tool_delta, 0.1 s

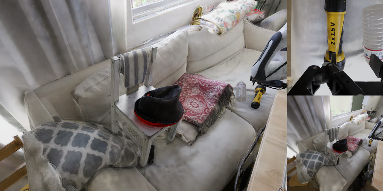R 725 732 836, 20 95 26, -82 1 58, 61. Camera 842, -4 68 73, 100 6 0

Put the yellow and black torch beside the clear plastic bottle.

R500501499500500499499
